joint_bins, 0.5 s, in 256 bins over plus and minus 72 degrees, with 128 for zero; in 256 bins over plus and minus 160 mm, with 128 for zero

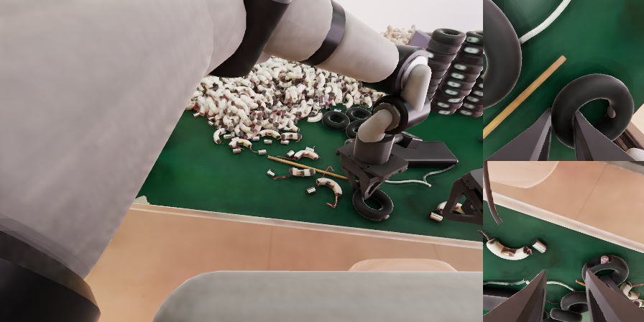R joints -116 97 -109 -126 -77 -63 -12, 264 -281 85, 22 5 -98, -24 97 -1, 34. L joints -95 -14 -91 -67 116 63 0, 353 -185 15, -17 -14 -98, -87 -44 21, 18. Torso joints 429. Base. Camera 61 59 407, 69 0 -72, 0 -100 0

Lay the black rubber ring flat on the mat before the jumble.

128 128 128 128 128 128 128 96 128 128 128 128 128 128 128 94 128 128 128 128
